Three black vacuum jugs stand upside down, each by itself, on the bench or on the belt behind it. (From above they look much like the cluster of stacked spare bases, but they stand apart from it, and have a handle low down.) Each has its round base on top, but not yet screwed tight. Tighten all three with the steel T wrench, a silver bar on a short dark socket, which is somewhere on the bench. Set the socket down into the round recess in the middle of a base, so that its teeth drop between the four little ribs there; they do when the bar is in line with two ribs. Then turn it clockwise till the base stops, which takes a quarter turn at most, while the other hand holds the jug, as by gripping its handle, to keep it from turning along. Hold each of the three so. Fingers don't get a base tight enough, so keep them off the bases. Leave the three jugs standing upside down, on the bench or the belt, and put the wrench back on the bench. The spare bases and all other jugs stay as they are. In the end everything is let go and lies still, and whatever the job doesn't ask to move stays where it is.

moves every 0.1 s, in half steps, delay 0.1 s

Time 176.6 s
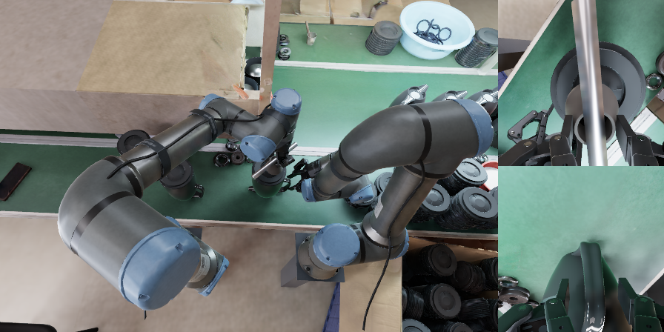C563 R540763370437577497505500400047 L522719372500600500442500582042

R496504499 L492502499
R496504499 L492502499
R498504500 L492502499
R498502500 L494502499
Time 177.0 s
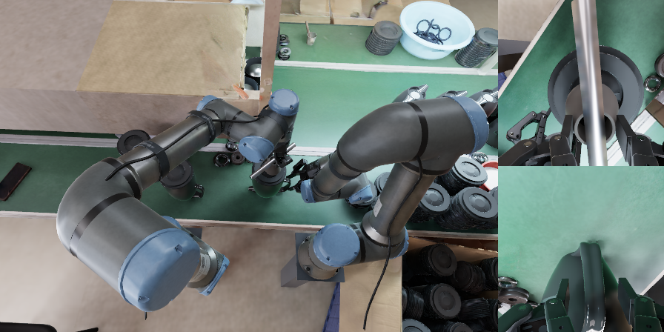C563 R539764370437577497505500400047 L521719372500600500442500582042

R498502500 L496502501
R496502501 L496502501
R498504500 L494502501
R498504500 L494502499
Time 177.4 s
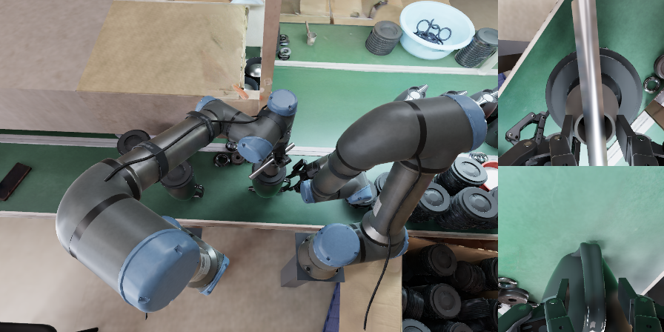C563 R539764370437578497505500400047 L520720372500600500442500582042

R498502500 L494502499
R496502501 L496502499
R496502501 L494502499
R498504498 L494502499500502500490
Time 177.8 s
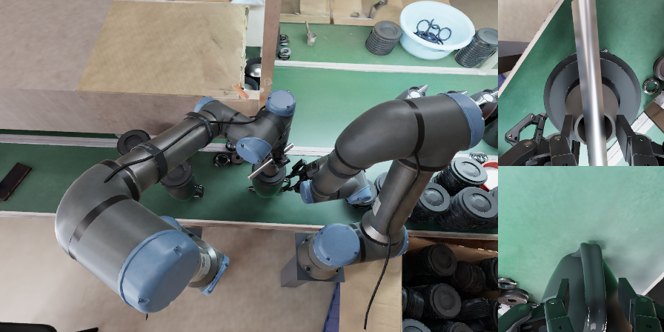C563 R539765370437578497505500400047 L519720372500600500442500582042

L494502499
R498502500500498500460
R498500500500498500460
R498500500500498500460
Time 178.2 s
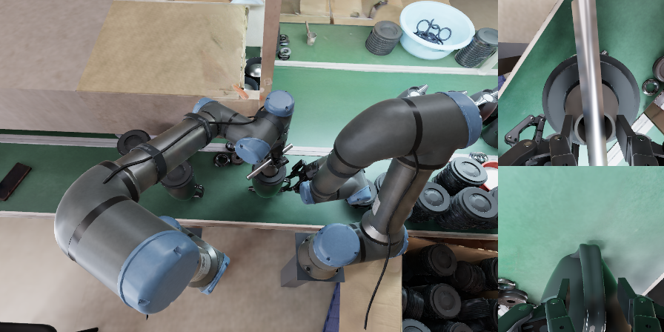C563 R538765370437578497505500400037 L518720372500600500443500582042

R500500500500500500471
R500500500500500500481
R500500500500500500481
R500500500500500500481
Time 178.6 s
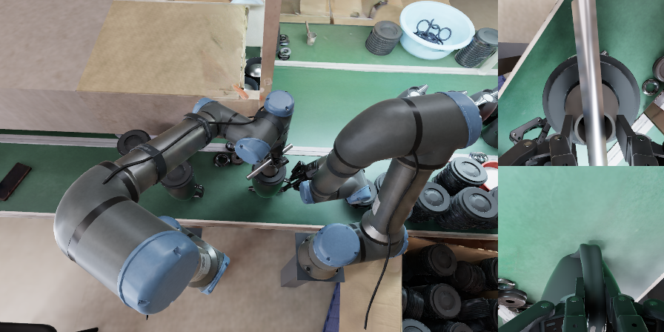C563 R538765370437578497506500400020 L518720372500600500443500582042

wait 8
L500502500
L500504502
L500506502
L500506500
L500508500
L500508500
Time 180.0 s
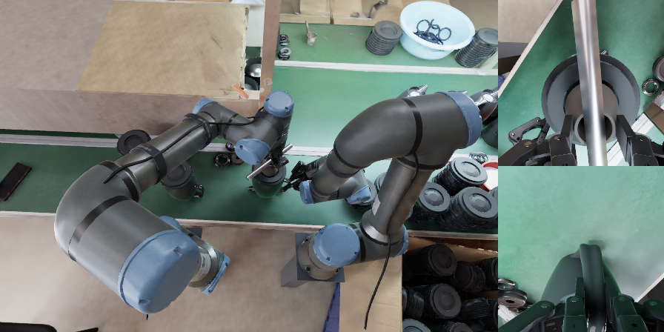C563 R538765370437578497506500400020 L518721372500600500443500582042

L502508500
L500506498
L500506500
L500508500
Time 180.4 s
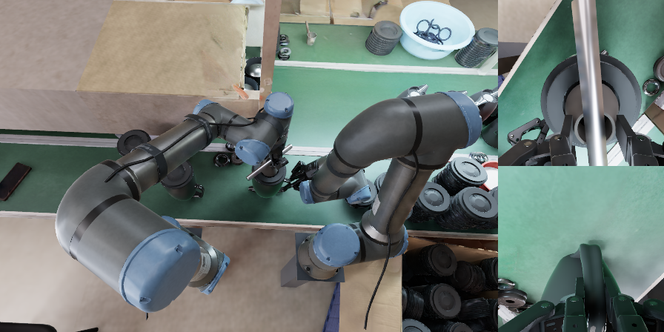C563 R538765370437578497506500400020 L518722372500600500443500582042

L500508500
L500508500
L500506500
L502506500
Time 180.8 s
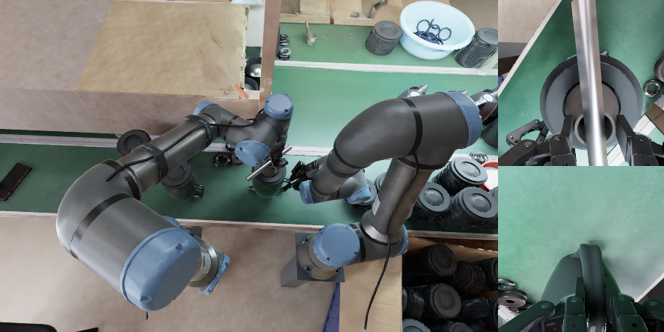C563 R538765370437578497506500400020 L518723372500600500443500582042

L500504500
L500504500
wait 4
L500500498500516500490
L500500498500534500490
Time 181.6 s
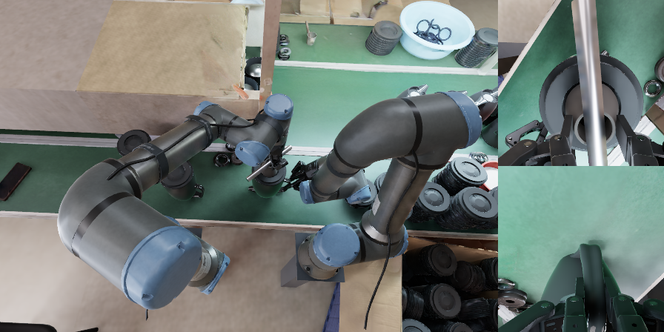C563 R538765370437578497506500400020 L518724372500600500444500583042

L502500498500546500490
L502498500500546500490
L502498500500544500490
L500498500500546500490
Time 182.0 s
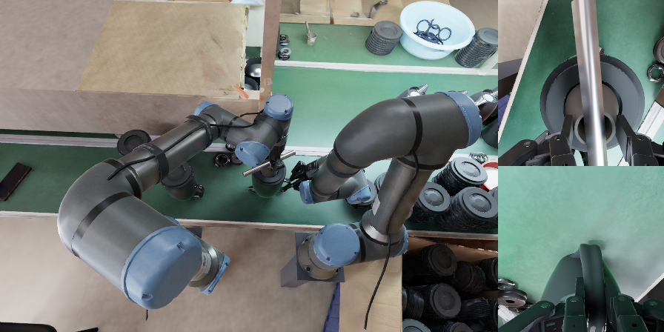C563 R538765370437578497506500400020 L518724371500600500467500595042

L500498500500546500490
L500498500500546500490
L500498502500544500490
L500498502500546500490
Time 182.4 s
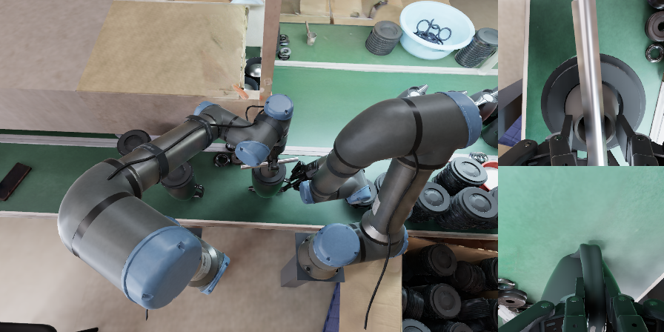C563 R538765370437578497506500400020 L518724371500600500496500600042

L500498502500546500490
L500500500500546500490
L500500500500544500490
L500500500500546500490
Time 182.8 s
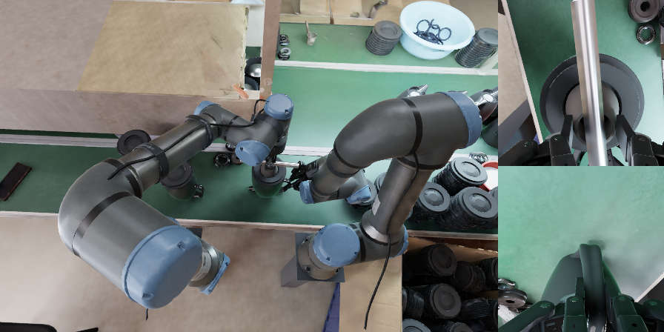C563 R538765370437578496506500400020 L518724372500600500525500597042

L500500500500530500490
L500500498500512500490
hold
hold
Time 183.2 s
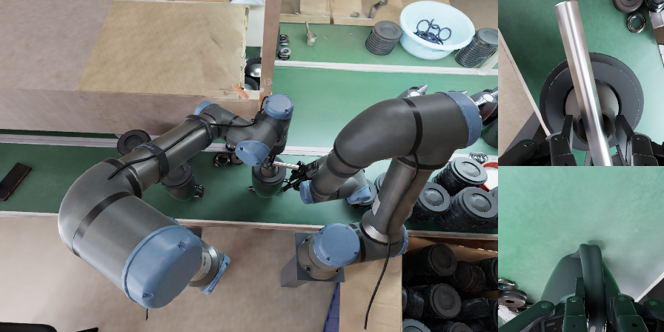C563 R538765370437578496506500400020 L518724372500600500540500592041

hold
hold
R500498502500500500527 L500498498500498500490
R502496502500500500527 L500494498500494500490
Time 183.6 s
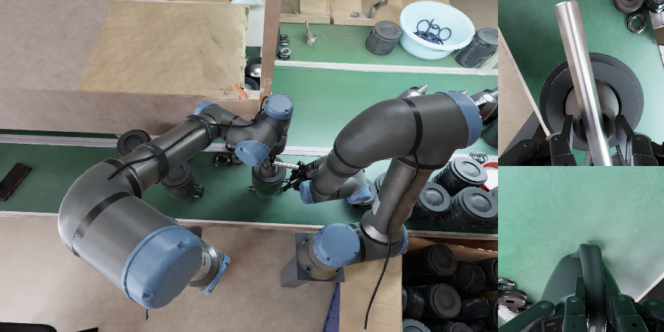C563 R538765370437578496506500400020 L518724372500600500540500592041

R508486501500500500527 L500486498
R514478500500500500518 L500480502
R516472502500500500505 L503474504
R516472502 L503474504
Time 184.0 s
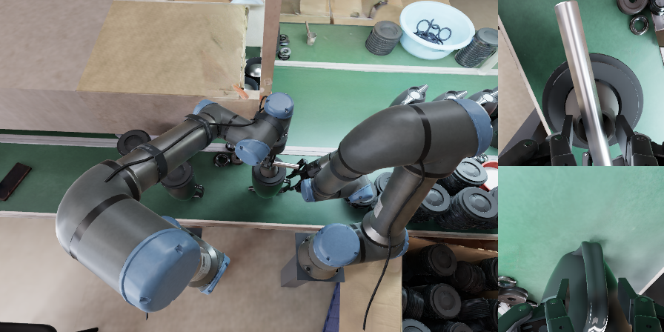C563 R540763370437578496506500400046 L518722371500600500537500593041

R516472502 L503474504
R516470502 L503474504
R517470504 L503474504
R517472504 L501474504
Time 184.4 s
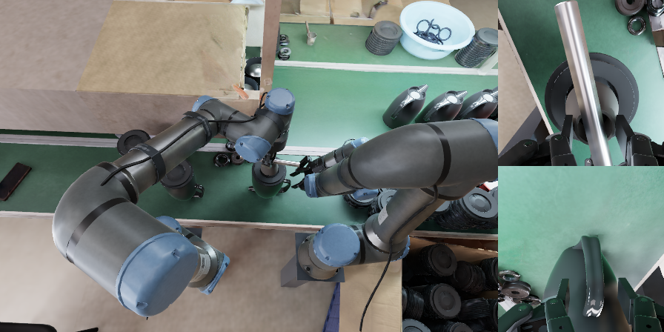C563 R543758370437578496506500400046 L518718371500600500537500593041

R510482503 L501484504
R504492499 L501490504
L501496504
L501496504
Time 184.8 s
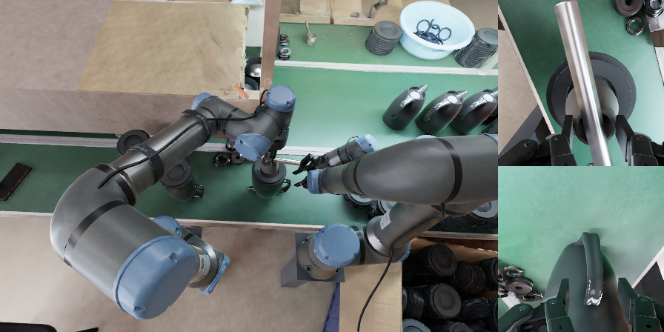C563 R545755370437578496506500400046 L518716371500600500537500593041

L500496502
L500496502
L500496502
L500498502
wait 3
L484492512506492501490
L435470540520466499490
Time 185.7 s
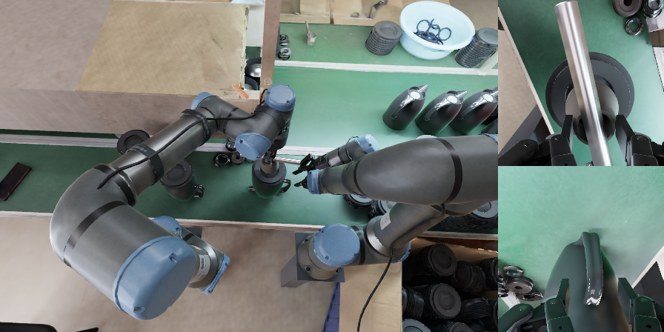C563 R545755370437578496506500400046 L518715372500600500537500593041

L370442569538432497490
L317422579552408495490
L301420565558400494490
L320432538552410495490
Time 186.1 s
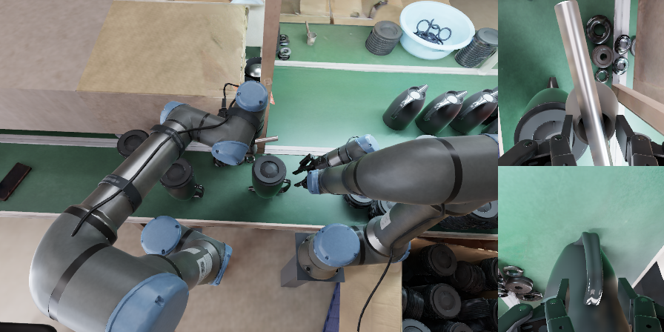C563 R545755370437578496506500400046 L495704383497597524496476597041

L377456516536436495490
L442480504516470498490
L488498502504494499490
L500502500
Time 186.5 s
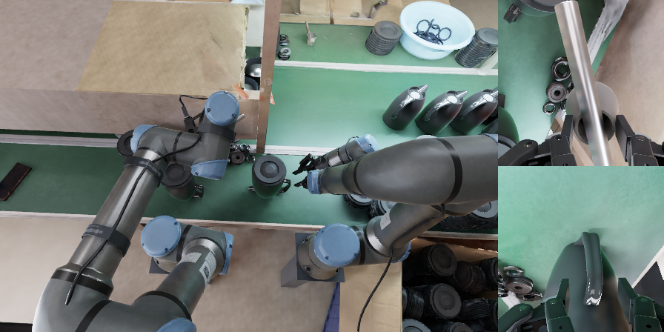C563 R545755370437578496506500400046 L474696387487590541462458582041

hold
hold
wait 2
L505524503497496496490
L511582506491486491490
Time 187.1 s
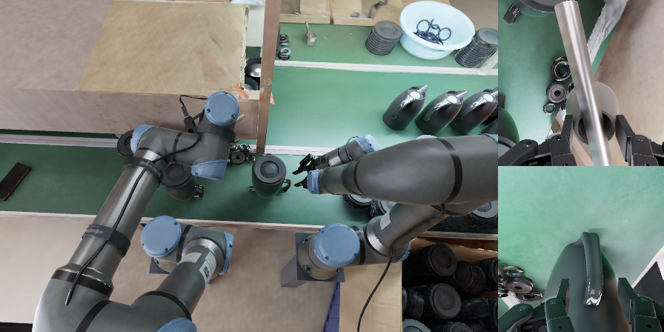C563 R545755370437578496506500400046 L474697387488590541463458583041

L519662505479472483490
L524726484468458476490
L523754452464450473490
L518750415462446475490
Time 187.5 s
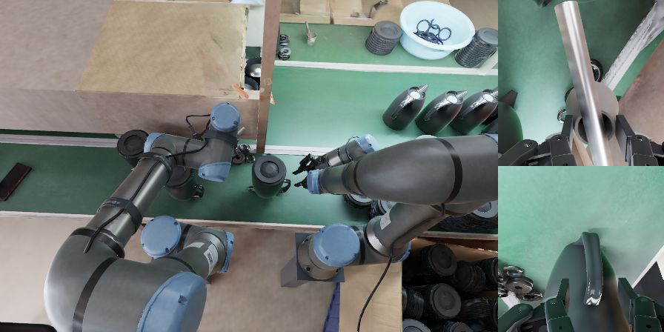C563 R545755370437578496506500400046 L478727386492596526444474578041

L513718391463448481490
L509664392468456486490
L505600422478470491490
L503542463491486495490
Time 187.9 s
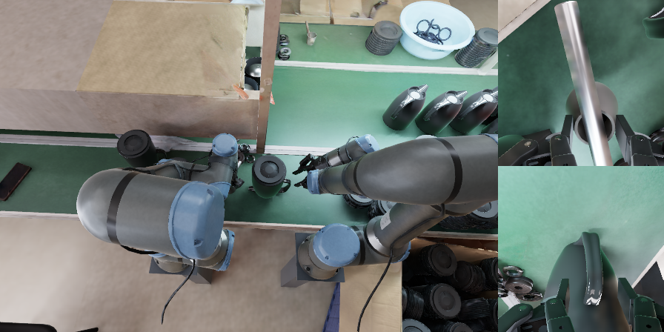C563 R545755370437578496506500400046 L480763368499600503420497560041

L501510492
hold
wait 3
L500504500
L500508500
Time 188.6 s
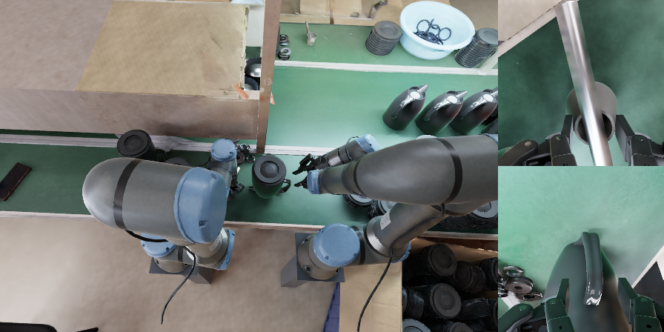C563 R545755370437578496506500400046 L480767365500600501418500557041

L500510500
L500508498
L500506500
L500506500
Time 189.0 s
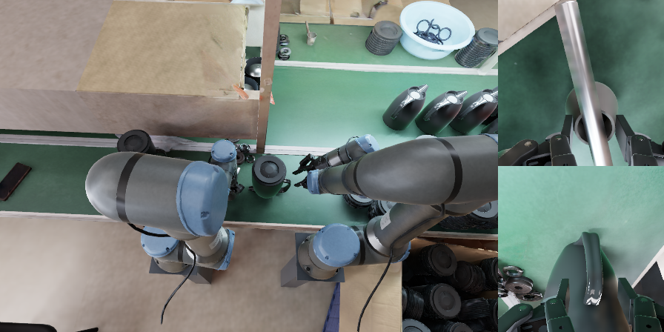C563 R545755370437578496506500400046 L480768365500600501418500557041

L500506500
L500506500
L500506498
L500506500
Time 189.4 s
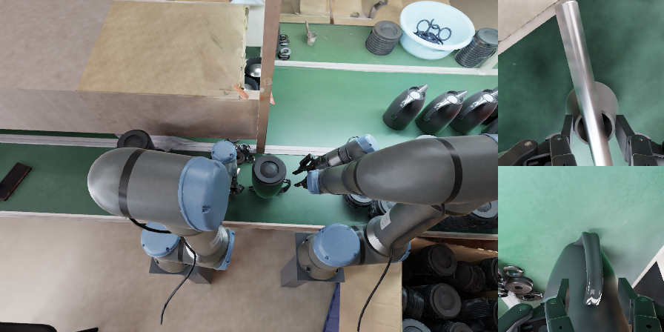C563 R545755370437578496506500400046 L480769365500600501418500557041

L500506500
L500506500
L500506500
L500506498
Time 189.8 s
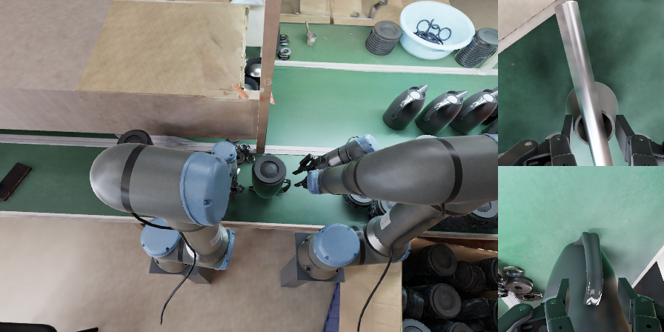C563 R545755370437578496506500400046 L480770365500600501418500557041

L500506500
L500504500
hold
hold
